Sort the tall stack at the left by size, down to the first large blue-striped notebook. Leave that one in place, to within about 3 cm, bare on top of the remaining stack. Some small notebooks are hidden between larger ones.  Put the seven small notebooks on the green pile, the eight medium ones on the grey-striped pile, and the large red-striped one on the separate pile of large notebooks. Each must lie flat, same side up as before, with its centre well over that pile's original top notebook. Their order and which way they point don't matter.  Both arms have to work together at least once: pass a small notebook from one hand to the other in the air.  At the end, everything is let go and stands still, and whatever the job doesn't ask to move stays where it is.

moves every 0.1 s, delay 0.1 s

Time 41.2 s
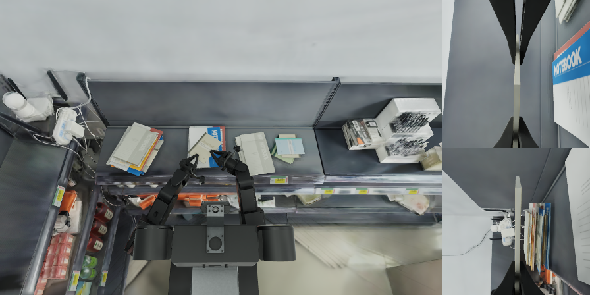C560 R494775405418500557500600500003e555808312 L479775399551500586500600500003e411801300

hold
hold
hold
L500500499500501500528
L500500499500501500528
L499501500499500501520
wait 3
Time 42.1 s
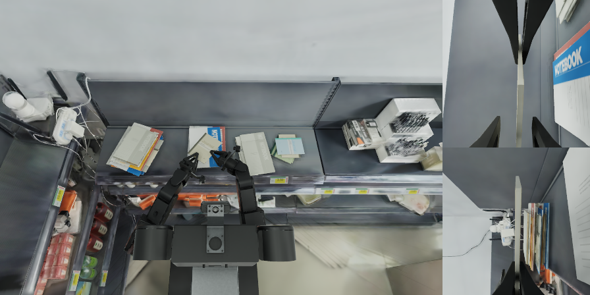C560 R494775405418500557500600499003e555808312 L479775399551500586500600500029e410800300

hold
L496500493
L492500486
R507499497500502500498 L481501482498499501500
R514500493500504500498e515502490 L470506482495498503500
R533500487501509500498e522504477 L459503499492495506500
R546502482501512498498 L452500513489493507500
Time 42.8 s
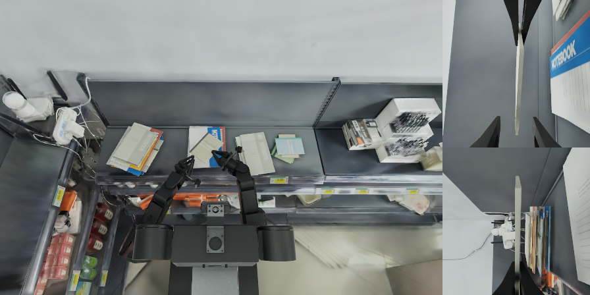C560 R498775404420500561499600499003e557809310 L472775395550505586498600495029e405798297

R557501491499515500498 L447492524489491508500
R564499504500517500498 L443486528490491508500
R570500514500518499498 L442487529490491507500
R569502515499518499498 L439495529488490508500
R569504515498518499498 L438498530487490507500
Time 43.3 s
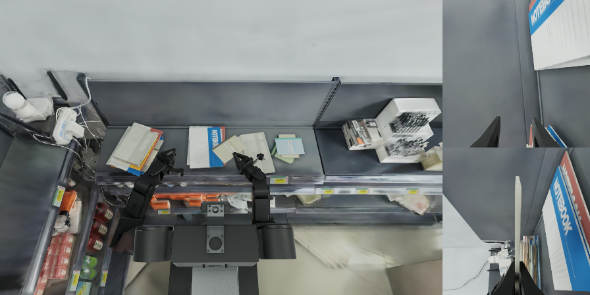C560 R526778405439503579501600498003e565810299 L449773404538531587488595471029e394788305

R568507515498518499498 L438497530487490506500
R568507516498518499498 L437500528488489504500
R568510517497518500498 L437503525489489503500
R569508518497518500498 L436510521490490502500
R569506518497517500498e503497514 L436511519492491502500
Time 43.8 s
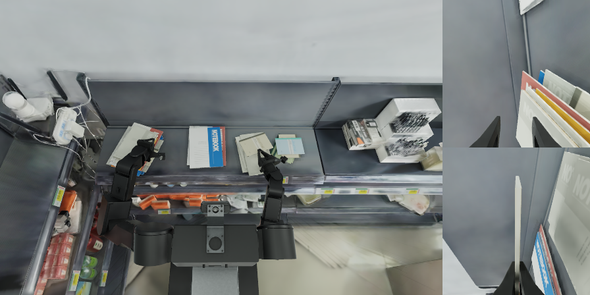C560 R558781412466507594502600493003e570809298 L421772416522550584487587452029e385776314

R568507517496516499498e506496516 L442516515493492502500
R566509516495515500498 L451519512494493502500
R563512513493513499498 L468521507495495501500
R563513511491512499498 L480520504497497501500
R551516509492510500498 L490514502
